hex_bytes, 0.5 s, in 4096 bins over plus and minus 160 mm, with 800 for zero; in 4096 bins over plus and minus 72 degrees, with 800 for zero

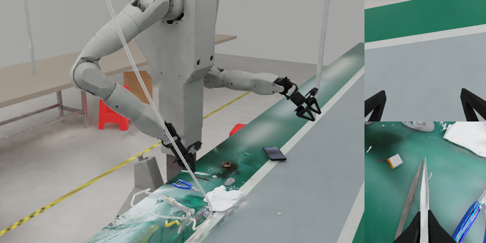R 49 831 1639, 57 81 -15, -26 1 -97, 9. L 653 650 1867, 70 60 -39, -58 15 -80, 89. Base. Camera 879, 0 34 94, 100 0 0

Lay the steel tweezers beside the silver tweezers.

81C88F80871F80C959FEE80080080080080080002D800800800
